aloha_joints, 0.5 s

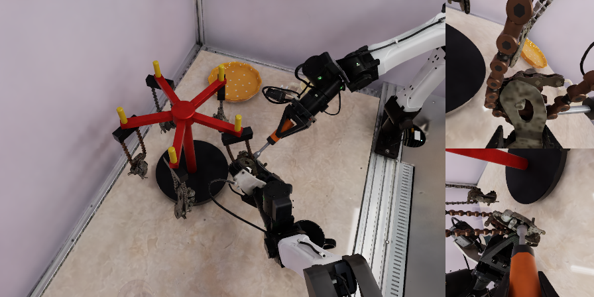R joints 35 82 56 -13 -18 66, 309 -120 181, 43 67 -60, -17 -59 -79, 24. L joints -51 115 57 43 1 -40, 346 -24 119, 59 -76 -27, -49 -60 63, 35. Camera 242 413 885, 23 -50 -83, -91 -41 0
[-0.883, 2.013, 0.997, 0.750, 0.022, -0.700, 0.37, 0.607, 1.431, 0.973, -0.220, -0.312, 1.144, 0.25]

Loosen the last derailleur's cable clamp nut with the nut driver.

[-0.881, 2.015, 0.994, 0.760, 0.015, -0.697, 0.00, 0.605, 1.416, 0.975, -0.242, -0.310, 1.147, 0.00]
